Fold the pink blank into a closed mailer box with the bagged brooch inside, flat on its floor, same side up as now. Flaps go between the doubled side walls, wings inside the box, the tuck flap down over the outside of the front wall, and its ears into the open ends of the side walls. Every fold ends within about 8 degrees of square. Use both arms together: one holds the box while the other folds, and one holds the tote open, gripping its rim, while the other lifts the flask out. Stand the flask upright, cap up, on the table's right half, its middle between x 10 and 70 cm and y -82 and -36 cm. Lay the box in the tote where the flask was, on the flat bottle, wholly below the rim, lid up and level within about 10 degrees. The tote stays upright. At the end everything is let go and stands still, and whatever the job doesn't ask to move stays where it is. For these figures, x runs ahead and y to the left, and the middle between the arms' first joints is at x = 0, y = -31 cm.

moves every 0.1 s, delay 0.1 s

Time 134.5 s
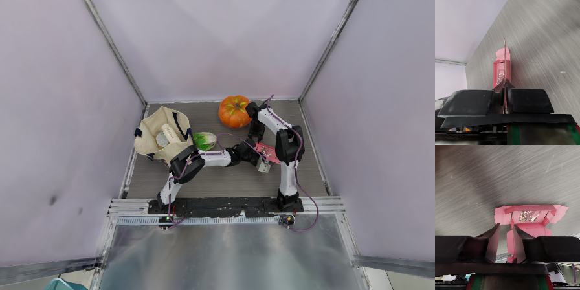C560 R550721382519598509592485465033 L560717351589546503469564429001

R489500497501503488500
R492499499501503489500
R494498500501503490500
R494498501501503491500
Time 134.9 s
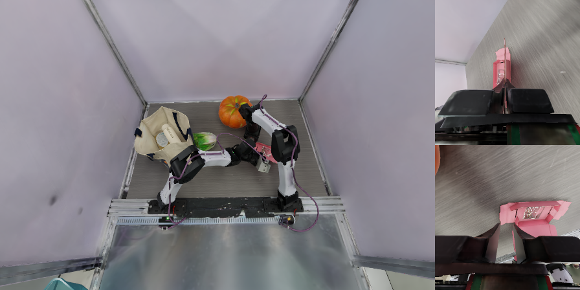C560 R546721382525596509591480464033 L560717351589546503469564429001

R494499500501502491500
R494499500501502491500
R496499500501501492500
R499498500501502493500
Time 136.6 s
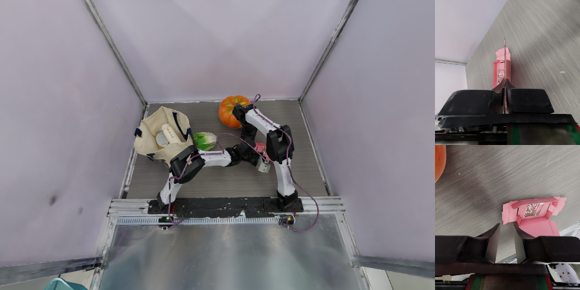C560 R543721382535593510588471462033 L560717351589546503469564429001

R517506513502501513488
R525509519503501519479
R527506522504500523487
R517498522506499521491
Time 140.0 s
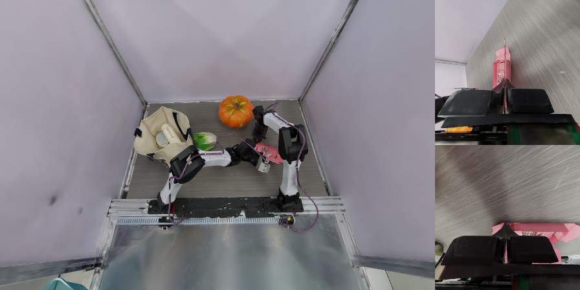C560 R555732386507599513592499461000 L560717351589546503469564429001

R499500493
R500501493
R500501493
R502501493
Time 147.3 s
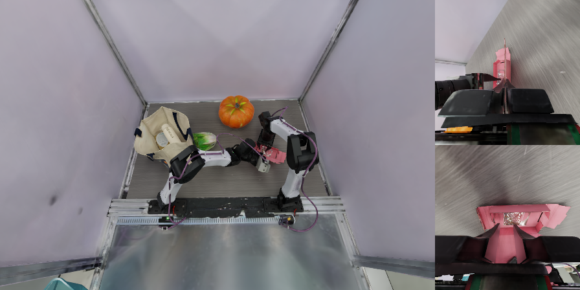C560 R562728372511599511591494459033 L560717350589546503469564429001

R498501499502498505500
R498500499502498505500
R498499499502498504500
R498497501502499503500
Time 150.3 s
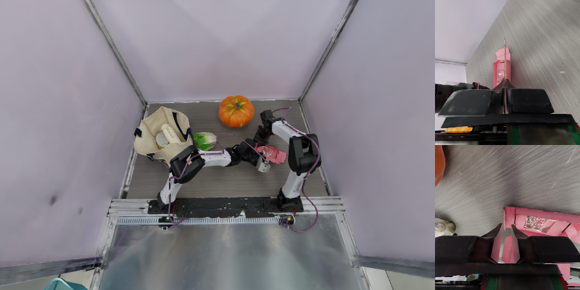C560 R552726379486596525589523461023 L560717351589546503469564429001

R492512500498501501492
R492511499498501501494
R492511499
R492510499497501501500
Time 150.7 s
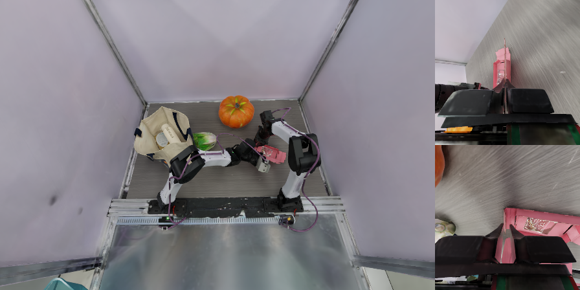C560 R551727379486596525589523461015 L560717351589546503469564429001

R493509499
R496506499498501500494
R498500501500500500494
R500498502501500500495
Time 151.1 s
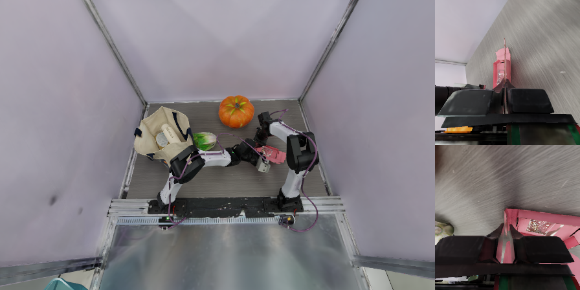C560 R550730378486596522589522460011 L560717351589546503469564429001

R501498501
R501498501
R501498501
R501498501
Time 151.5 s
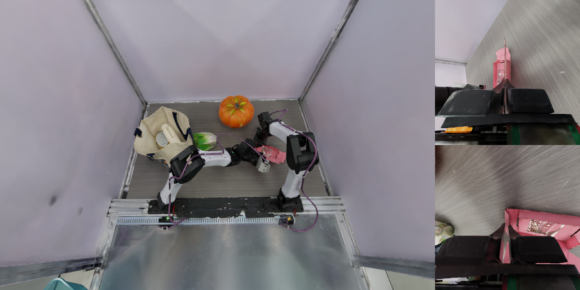C560 R549730379486596523589523460008 L560717351589546503469564429001

R501498501
R501498501500500500492
R501498501500500500492
R501498500
R501499500
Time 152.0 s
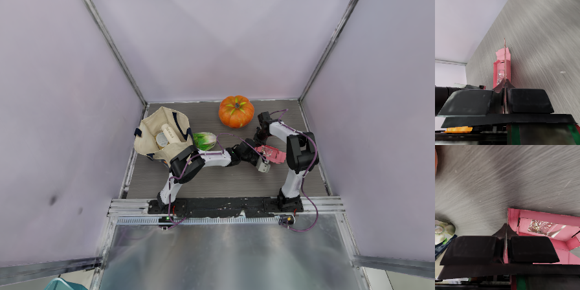C560 R549730379485596523589524460001 L560717351589546503469564429001

hold
hold
hold
hold
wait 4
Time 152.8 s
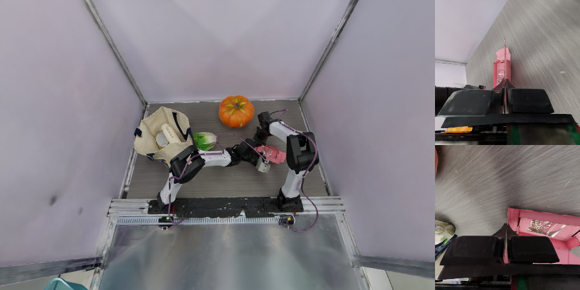C560 R549730379485596523589523460001 L560717351589546503469564429001

hold
R502497500
R502495500
R503492499
R503490498
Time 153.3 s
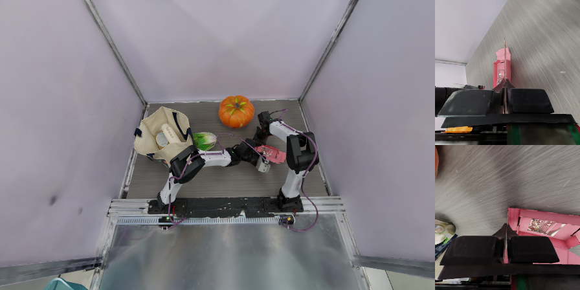C560 R549729379485596522589523460001 L560717351589546503469564429001

R505488497
R506486497
R508486496
R510485496
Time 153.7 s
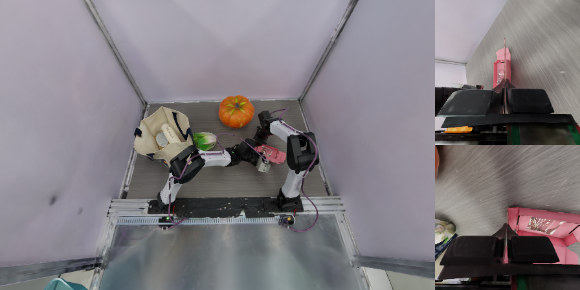C560 R550728378485597522589522460001 L560717351589546503469564429001

R510486496
R510488496
R508489497
R507491496
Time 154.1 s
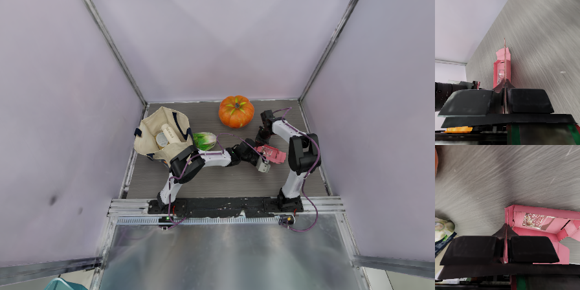C560 R553726377486597521589521460001 L560717351589546503469564429001

R507492496
R507493496
R507494496
R505495497503499502500
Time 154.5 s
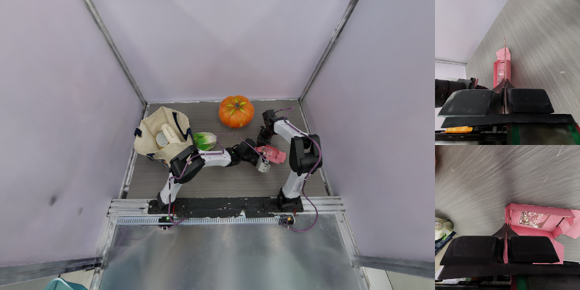C560 R555725376487597520589521460001 L560717351589546503469564429001

R503496498503499502500
R502497498503500501500
R502498499
R502498499
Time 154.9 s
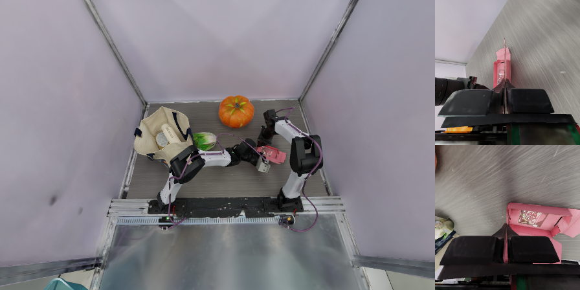C560 R555724376486597521589521460001 L560717351589546503469564429001

R501498499
hold
hold
hold
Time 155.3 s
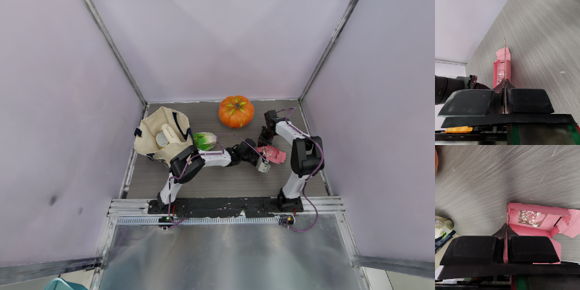C560 R556724376486596522589522460001 L560717351589546503469564429001

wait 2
R502500499498499496514
R504500498496500491512
R508500497494500486524
R512500497492499482514
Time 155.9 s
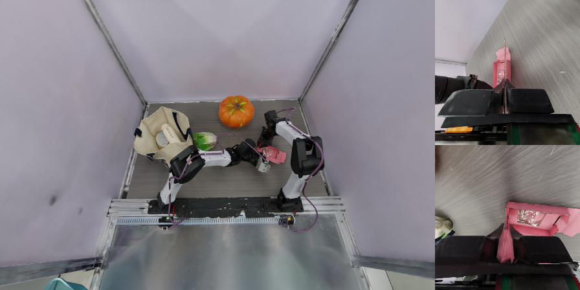C560 R557724375488597521589520459014 L560717351589546503469564429001

R513502497492499482518
R513508493491500483509
R513514491491500487506
R511514493493500490500
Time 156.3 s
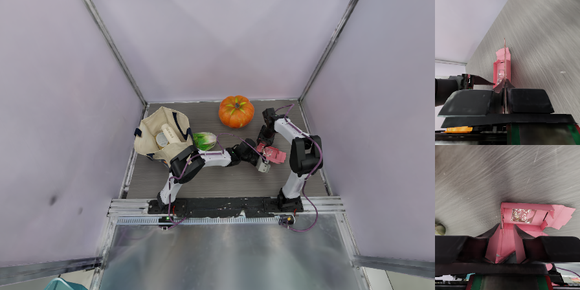C560 R560722375500598518591508459033 L560717351589546503469564429001

R508514496495499493500
R507516497496499495500
R505516496496499495500
R503519496496499495500
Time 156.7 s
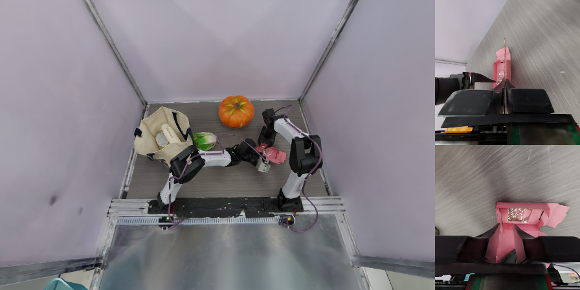C560 R561723374503599517591504459033 L560717351589546503469564429001

R501521497496499496500
R500522498496499496500
R501520499496499496500
R501518498495499496500
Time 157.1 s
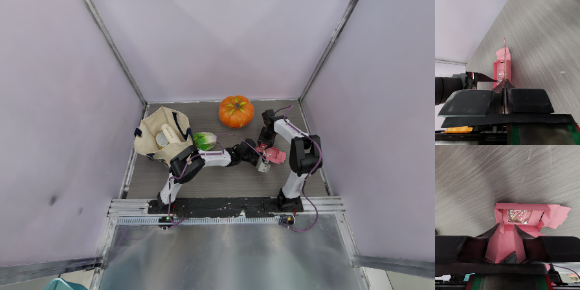C560 R561724374503598517591504459033 L560717351589546503469564429001

R502516497495500496500
R502515497496500496500
R502515497496499496500
R502515497496499496500
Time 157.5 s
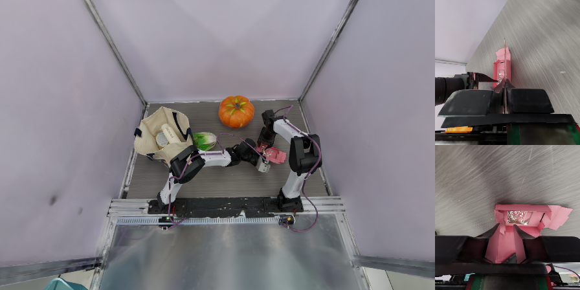C560 R561725374503599517591504459033 L560717351589546503469564429001

R502513497496500496500
R501509497497499497500
R499503498
R498500499
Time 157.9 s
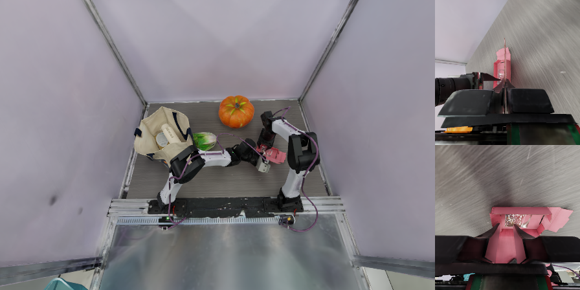C560 R562729374506599513591500459033 L560717351589546503469564429001

hold
hold
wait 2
R499487500499500498505
R498476500498500495505
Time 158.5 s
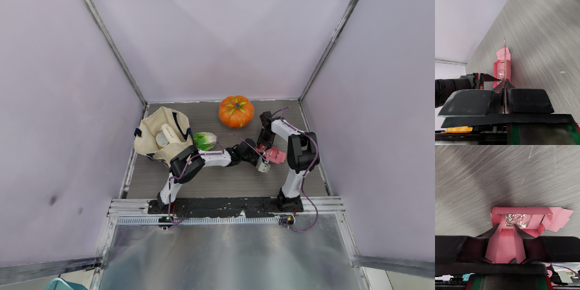C560 R562729374507599513591499460034 L560717351589546503469564429001

R491473505496501490513
R486475509496501488510
R486484507495502488507
R491492501493503488510
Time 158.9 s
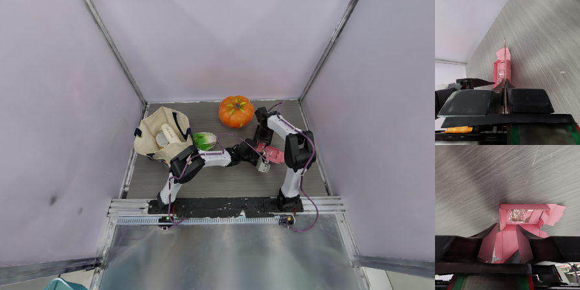C560 R558723376514598512592492463046 L560717351589546503469564429001

R496493499494505489509
R497491502497505491507
R496491502498504492500
R495491503498504493500
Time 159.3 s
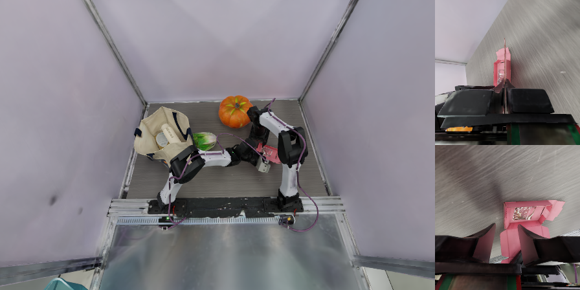C560 R554723377523597506591481463055 L560717351589546503470564429001

R495491504498503493500
R495493504498503493500
R499493501499503494500
R501493500500503496500
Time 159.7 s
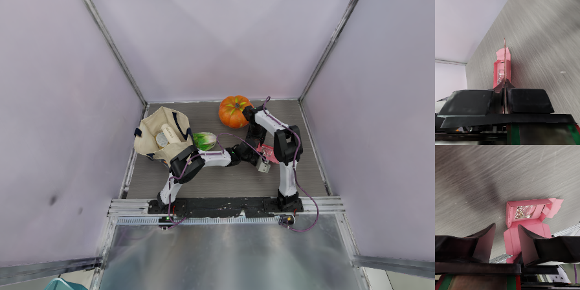C560 R552723378529596504590475464055 L560717351589546503470564429001

R503492500500503498500
R503492501501503498500
R502492502501503499500
R502493503501503499500
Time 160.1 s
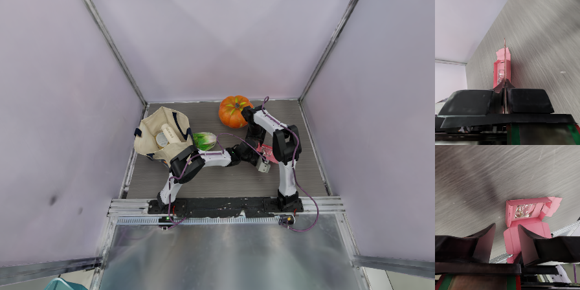C560 R552723377531595503589472464055 L560717351589546503470564429001

R501494503
R501497501
hold
R502501499
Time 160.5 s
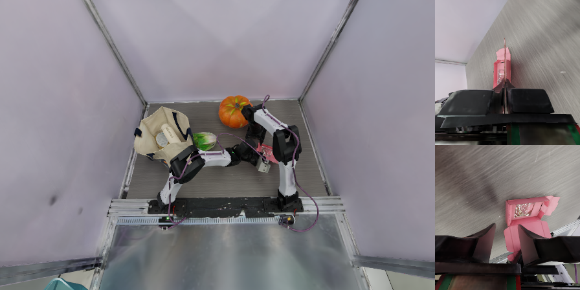C560 R552721378531595504588473462055 L560717351589546503470564429001

hold
hold
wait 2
R503505499504500508492
R506509498507500515492
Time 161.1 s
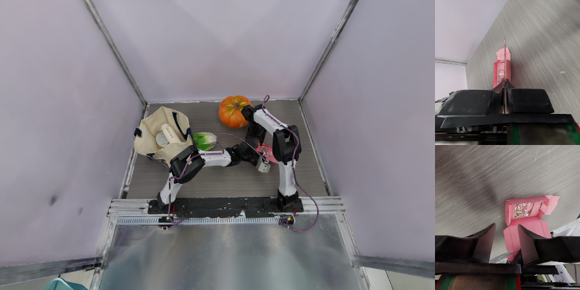C560 R552721378531595503588472461055 L560717351589546503470564429001

R507513496510499522486
R506508501513499527491
R497505509514498523487
R490507512512496517492
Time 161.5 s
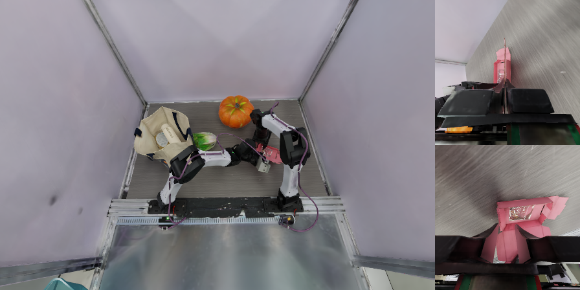C560 R558726374519598505589484457040 L560717351589546503470564429001

R486509511508495511495
R487510507506495508500
R489512506505496507493
R492513505504496505493
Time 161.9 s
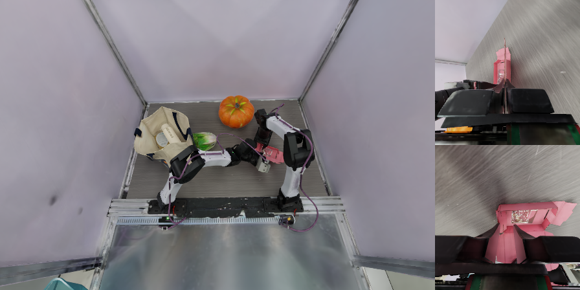C560 R557727375511599509590494457032 L560717351589546503470564429001

R493514504504496504487
R495515503503497503492
R496516503503497502486
R497517502502497501491
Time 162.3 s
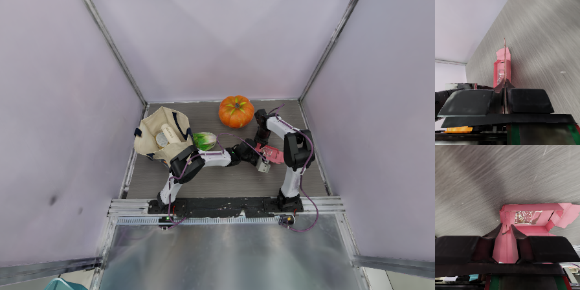C560 R556727376507599511590498457019 L560717351589546503470564429001

R497517502502497500489
R499518501501497499494
R499518501
R501518500
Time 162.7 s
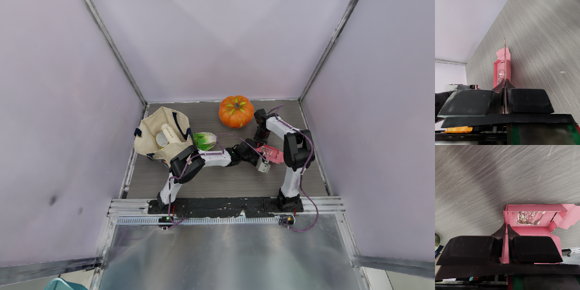C560 R555727376506599513591500458004 L560717351589546503470564429001

R501518500
R501518500
R501518500
R501518500
R501518500
R501518500
R501518500
R501518500
R501518500
R501518500
R501512500
R501506500
R500501500
R500495500
R500495500
R500496502
R499496502502498500515
R498496502502498501515
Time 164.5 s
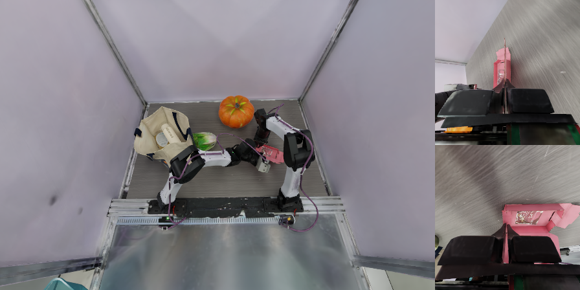C560 R555727376508599512590498458004 L560717351589546503470564429001

R499495502502498501527
R499495502502498501517
R499494502502498501527
R500493502502498502516
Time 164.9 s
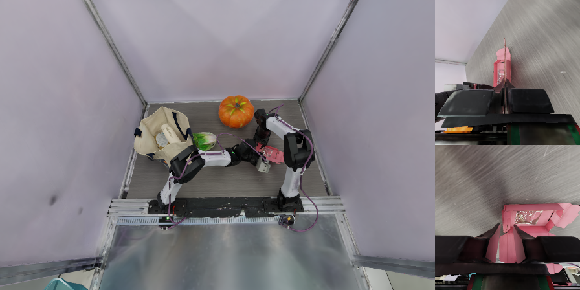C560 R556727376508599512590498457034 L560717351589546503470564429001

R499493502502498502511
R499493502502497502500
R497493502502497502500
R497493503503497502500
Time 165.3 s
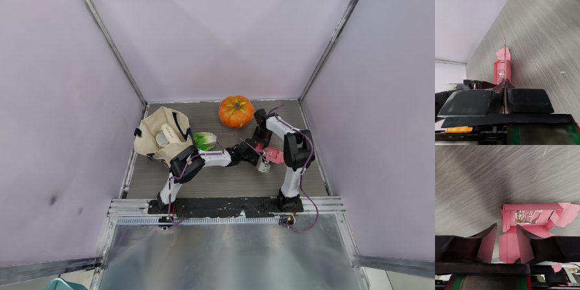C560 R556727376509599511590497458047 L560717351589546503470564429001

R497493503503497502500
R497493504503497502500
R497493504503498502500
R497494504503498502500
R497494503503499502500
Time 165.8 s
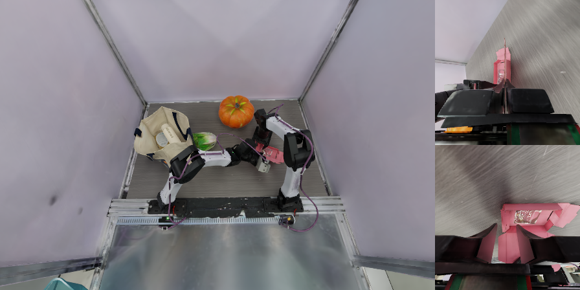C560 R556727375509599511591497459047 L560717351589546503469564429001

R497494503502499502500
R497496501
R498499501
hold
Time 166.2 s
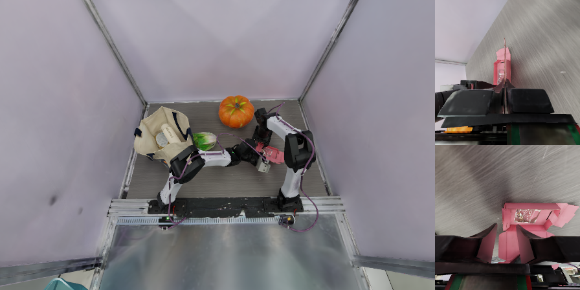C560 R556725376507599513592498460047 L560717351589546503469564429001

hold
hold
hold
hold
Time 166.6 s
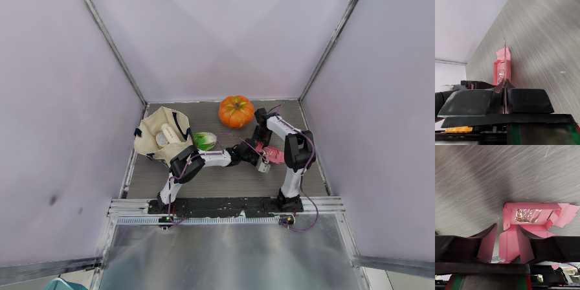C560 R555725376507599513592499460047 L560717351589546503469564429001

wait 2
R500504499498500495500
R501506499496500490500
R502508499494501486500
R504513496491501482500
R507517491490502481500
R510515490490503482500
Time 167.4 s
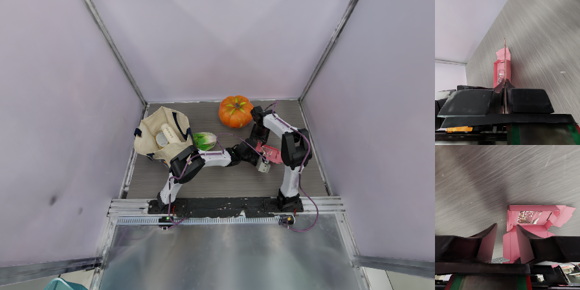C560 R553725379514598512592492462047 L560717351589546503469564429001

R511513490491503482500
R511511492492503483500
R512509491494503486500
R515507488495503489500
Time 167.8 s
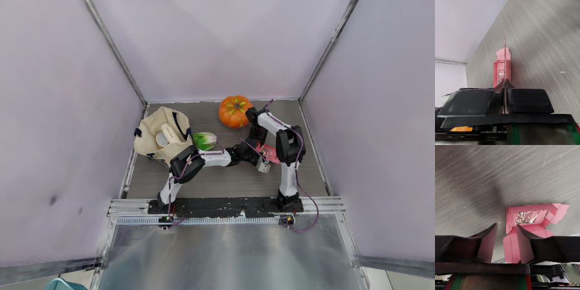C560 R554727379525597507590480462047 L560717351589546503469564429001

R515505489496502491500
R514504490497502492500
R515504489497502493500
R515504488497502493500
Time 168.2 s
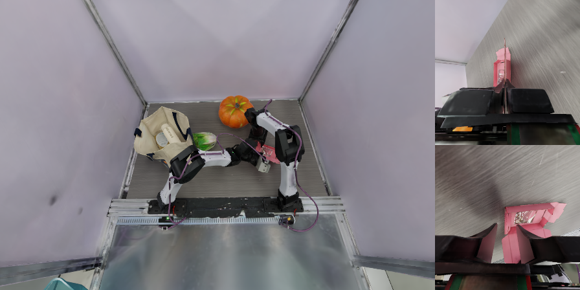C560 R555727378528596506590476463047 L560717351589546503469564429001

R516503488497502494500
R514504487496502494500
R513503488497502494500
R513502489497502494500
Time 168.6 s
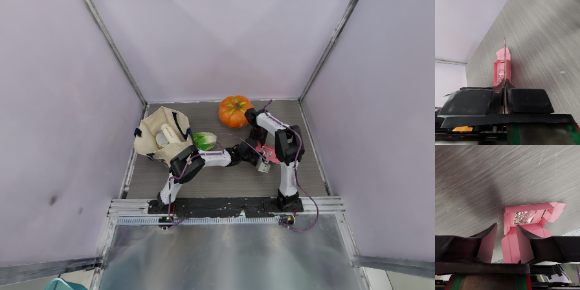C560 R555727378528596506590476463047 L560717351589546503469564429001

R513503489497502494500
R513503489497501494500
R513502489497501494500
R512502490497502495500
R508500493498502496500
R505499497
